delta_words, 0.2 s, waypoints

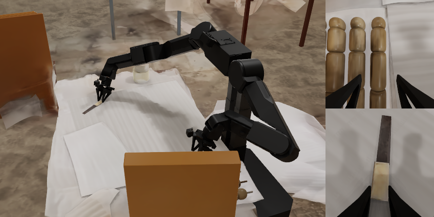R -363 1222 1876, -28 81 -51, -87 0 49, 27. L 146 1104 1267, -48 87 -12, -26 -1 97, 57. Camera 1239, 0 56 83, 100 0 0

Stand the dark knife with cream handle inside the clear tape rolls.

R up 6 close 27 L open 1
